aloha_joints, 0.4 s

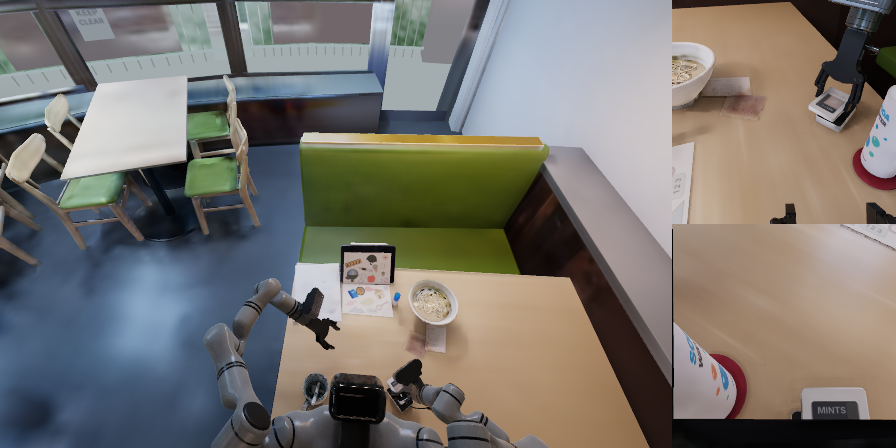R joints -2 85 -130 -129 -152 -71 197, 208 -194 58, 28 19 -94, 57 -82 0, 62. L joints -50 -88 117 49 69 81 -90, 341 63 157, -16 -69 -71, -97 23 -1, 64. Camera -73 56 1288, 65 2 -76, 6 -100 2
[-0.875, -1.532, 2.034, 0.861, 1.212, 1.411, -1.578, 0.98, -0.035, 1.490, -2.264, -2.257, -2.647, -1.246, 3.430, 0.94]

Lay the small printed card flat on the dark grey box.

[-0.875, -1.532, 2.034, 0.861, 1.212, 1.411, -1.578, 1.00, -0.104, 1.450, -2.312, -2.261, -2.674, -1.162, 3.368, 0.32]
